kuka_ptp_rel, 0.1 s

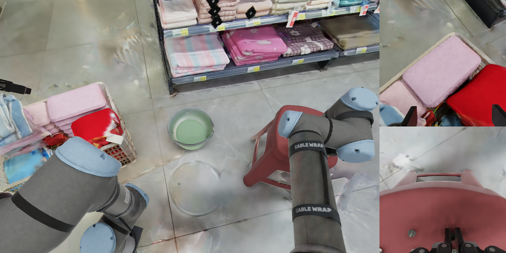R joints -90 -96 -96 -77 90 -179, 529 -379 429, 0 0 -100, 2 100 0, 9. L joints -14 -88 -86 -89 62 74, 373 678 604, 48 0 -88, 0 -100 0, 87. Camera 87 -38 1171, 47 14 -87, 28 -96 0

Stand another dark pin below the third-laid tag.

R: GRIP(2.7)
